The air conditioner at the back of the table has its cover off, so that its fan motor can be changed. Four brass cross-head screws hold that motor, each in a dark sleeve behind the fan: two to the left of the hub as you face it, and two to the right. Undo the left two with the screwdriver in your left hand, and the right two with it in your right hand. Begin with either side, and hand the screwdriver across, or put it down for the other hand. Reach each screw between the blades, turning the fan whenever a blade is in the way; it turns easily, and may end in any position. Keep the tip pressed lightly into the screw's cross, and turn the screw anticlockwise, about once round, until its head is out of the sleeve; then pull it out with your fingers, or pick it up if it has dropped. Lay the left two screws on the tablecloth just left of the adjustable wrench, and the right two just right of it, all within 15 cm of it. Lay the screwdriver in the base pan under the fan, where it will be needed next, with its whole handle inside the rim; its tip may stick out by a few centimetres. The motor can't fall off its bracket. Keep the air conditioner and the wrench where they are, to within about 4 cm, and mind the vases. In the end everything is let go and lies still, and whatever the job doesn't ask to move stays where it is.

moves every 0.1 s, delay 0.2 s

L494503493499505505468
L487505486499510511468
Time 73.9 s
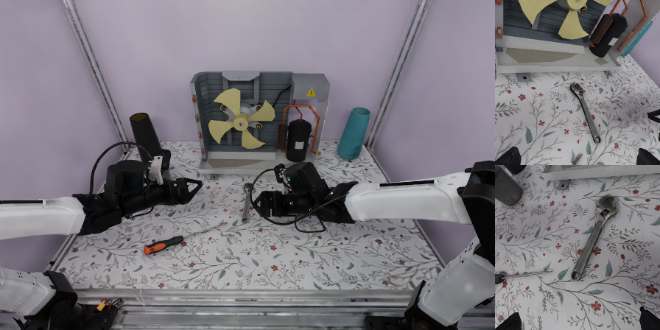C540 R517640369447564555585540535094 L461625376560536572579456456093

L481507479499515516479
L479504475500519518500
L480507472499521519500
L482510470498523521500
L483508470498524521500
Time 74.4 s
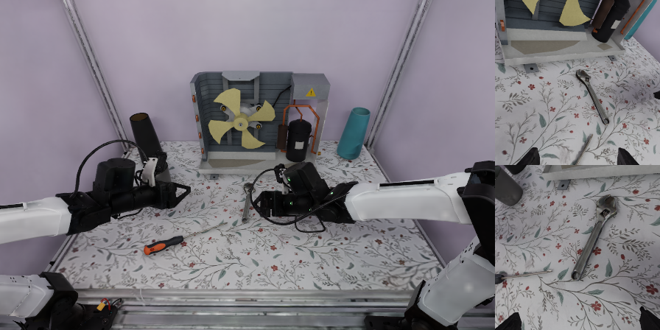C540 R517640369447564555585540535094 L455627371561545565579465450062

L484504471499524520500
L483503470499524519500
L482504469499524519500
L481504468499525519500
L481504468499525519500
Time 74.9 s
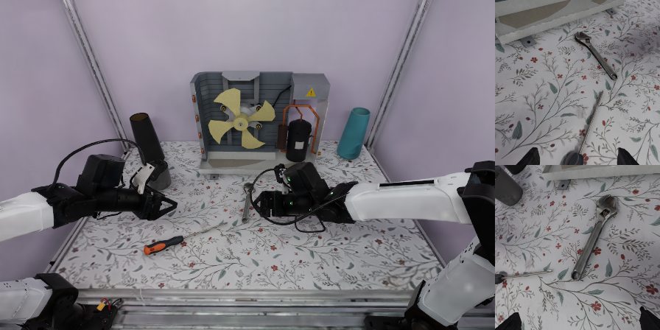C540 R517640369447564555585540535094 L447631363560563549573481434062

L487501475499519513500
L488501476499518512500
L489500478499517510500
L488497480499516510500
L493495485500513506500
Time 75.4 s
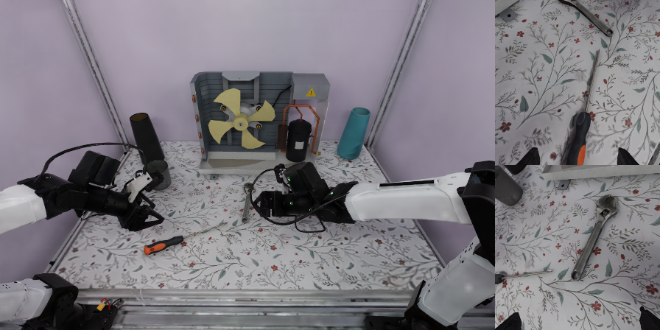C540 R517640369447564555585540535094 L440635355555576535561492421062

L494495486500511505500
L495496488500510505500
L495495489500509504500
L495494490500509504500
L494495491500508504500
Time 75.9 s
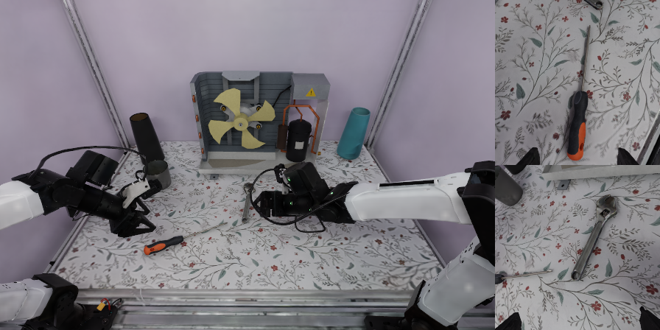C540 R517640369447564555585540535094 L436636350551582527552497414062

L493496490500508505500
L495495493500507504500
L496495495500505502500
L498494498501503501500
L498495499
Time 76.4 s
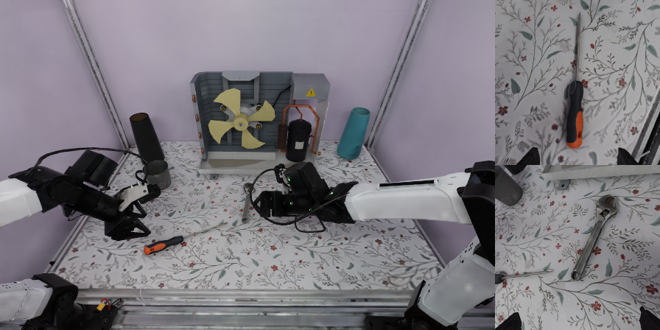C540 R517640369447564555585540535094 L435636347548585523545498411062

L499494499
L499494499
L500494500
L500495500
L500498500
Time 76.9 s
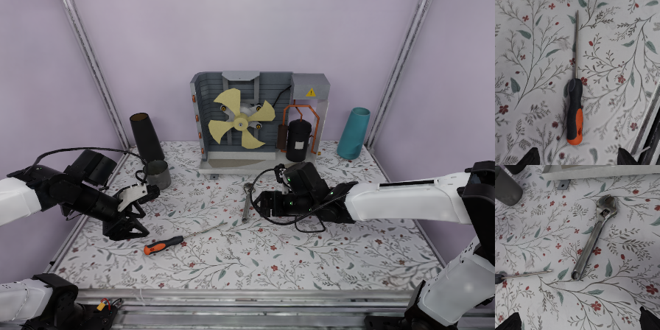C540 R517640369447564555585540535094 L434635347548585522543499410062

hold
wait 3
L507512503
L512525506
L517539510
L520549511
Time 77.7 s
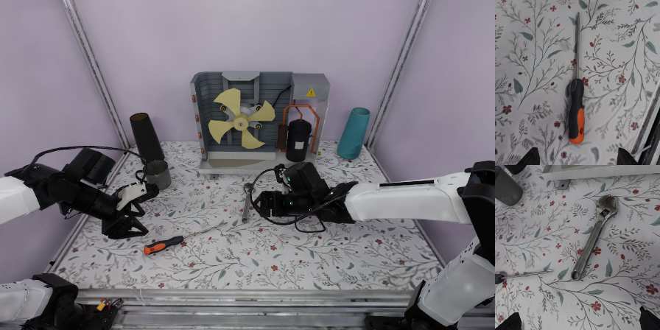C540 R517640369447564555585540535094 L434635348548585523543500410062

L519545514
L520541517502497499500
L520540519504496499500
L519539517503496499500
L519539516503496499500
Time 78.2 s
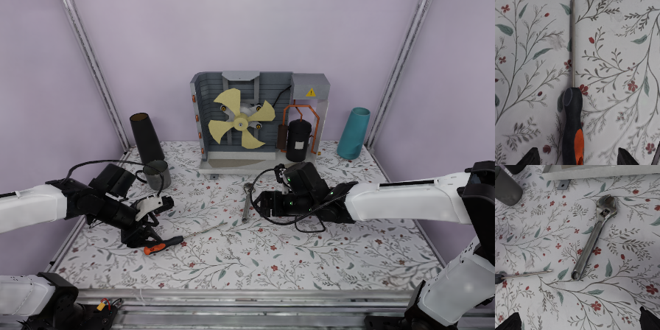C540 R517640369447564555585540535094 L440650350548586519541497409062

L517534516504496499500
L514526513504497499500
L512523511504497499500
L510521509503498499500
L508522506502498500500
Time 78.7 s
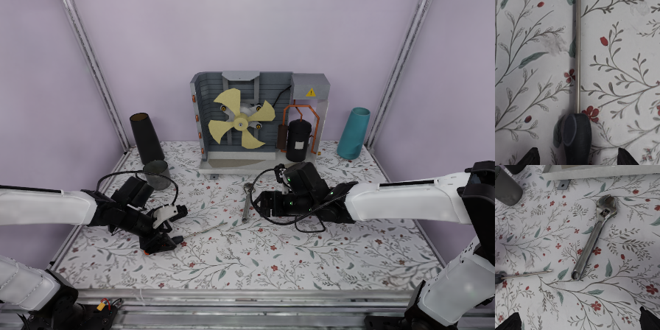C540 R517640369447564555585540535094 L445663354548586520543498410062

L505519502
L504516500
L504514500
L503516499
L502518498
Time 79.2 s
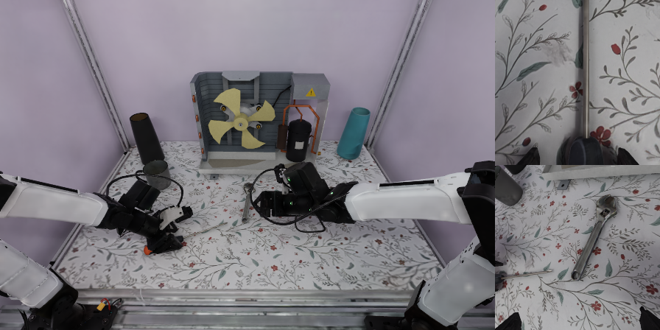C540 R517640369447564555585540535094 L448667357549585522543499410062

L502517498
L501520495499498502500
L498520493498498503500
L495520490496498504500
L491521487495498505500
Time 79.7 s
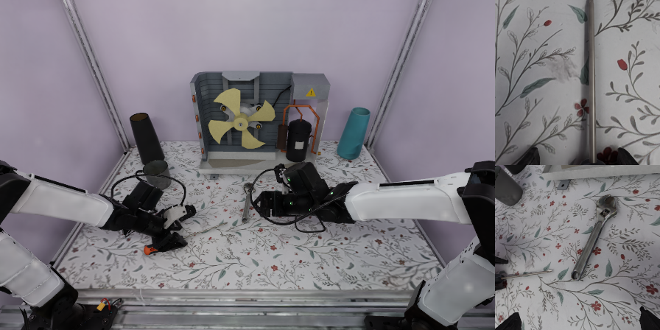C540 R517640369447564555585540535094 L451668360552582525543501410062

L490521486495498506500
L490521486495498506500
L489521486495498506500
L489520485494499507500
L488520485494499507500
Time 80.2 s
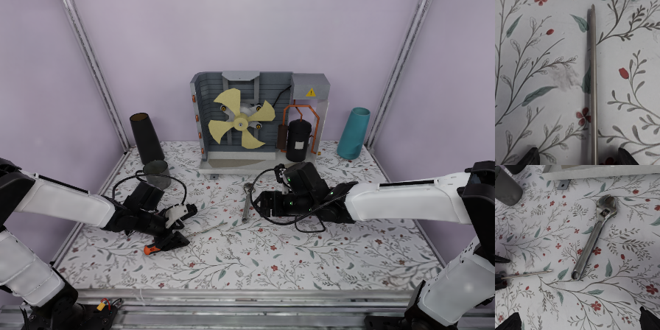C540 R517640369447564555585540535094 L452668360553580527543501410062

L488520485494499507500
L488520485494499507500
L488520485494499507500
L488520485494499507500
L488520485493499508500
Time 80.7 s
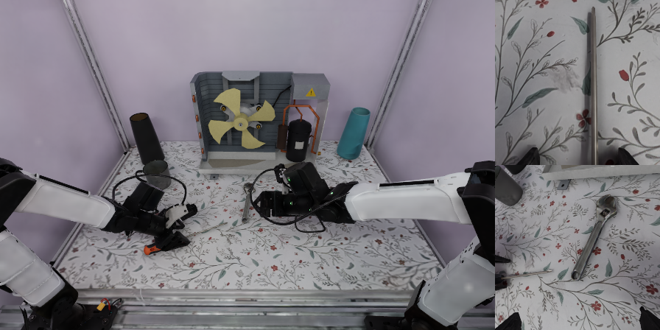C540 R517640369447564555585540535094 L453668361554580527544502410062

L488520485493499508500
L500500500500500500500
hold
hold
L499502499
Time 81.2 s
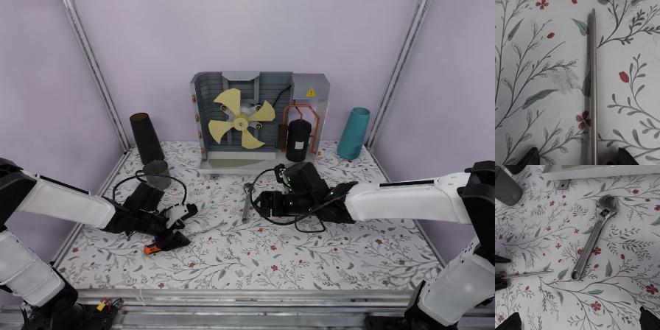C540 R517640369447564555585540535094 L453668361554579528544502410062

L499502499
L499501499
L499502499
L499501499
L499501499
L499501499
hold
hold
L499501499
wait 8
L495498494497501504500
L491495490494502507500
L489495489494502507500
L489495489495502506500
L491496492497502504500
L493497494
L495499495
L495500495
